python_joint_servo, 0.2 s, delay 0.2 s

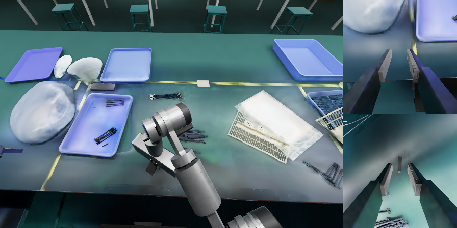R joints 146 -101 -117 -60 18 114 -117, 402 -108 19, 0 -1 -100, 51 86 -1, 24. L joints -112 -81 113 -132 -13 131 -27, 410 381 135, 31 0 -95, -6 -100 -2, 24. Camera 274 -154 584, 55 1 -83, 3 -100 0
right.servo_j([2.548, -1.771, -2.047, -1.039, 0.309, 1.987, -2.044])
right.gripper.move(0.024)
left.servo_j([-1.952, -1.418, 1.964, -2.298, -0.228, 2.285, -0.477])
left.gripper.move(0.024)

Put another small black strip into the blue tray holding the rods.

right.servo_j([2.541, -1.768, -2.048, -1.045, 0.307, 1.988, -2.038])
right.gripper.move(0.025)
left.servo_j([-1.915, -1.393, 1.897, -2.336, -0.232, 2.273, -0.474])
left.gripper.move(0.025)
